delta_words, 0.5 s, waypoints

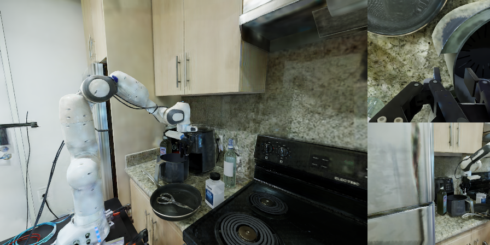R -2 361 921, 0 100 0, -67 0 74, 37. Camera 549, 0 15 99, 100 1 0

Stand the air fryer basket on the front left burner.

R left 6 down 62 away 5 ccw 3 open 1
